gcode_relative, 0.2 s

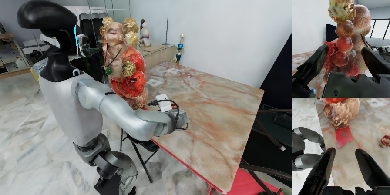R 216 -245 426, 37 73 -57, 88 -47 -2, 44. L 289 170 652, 41 -88 25, -91 -41 6, 72. Camera -192 -468 854, 67 46 -58, 57 -82 0

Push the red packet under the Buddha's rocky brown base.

T1 G91 G1 X0.0 Y0.0 Z0.0 A0.0 B0.0 C0.0 S45.1
T2 G91 G1 X-12.4 Y26.0 Z-10.2 A0.4 B0.9 C5.6 S72.4
